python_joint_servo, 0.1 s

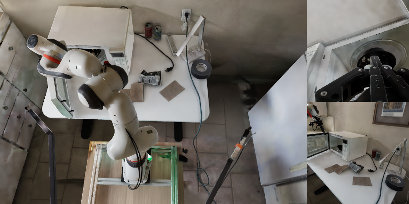R joints 26 22 24 -97 -36 122 89, 535 451 312, 37 -12 -92, 40 91 4, 0. Camera -294 -109 1428, 45 2 -89, 4 -100 0
arm.servo_j([0.449, 0.380, 0.416, -1.685, -0.631, 2.123, 1.552])
arm.gripper.move(0.000)

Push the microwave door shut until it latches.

arm.servo_j([0.395, 0.385, 0.514, -1.554, -0.239, 1.925, 1.469])
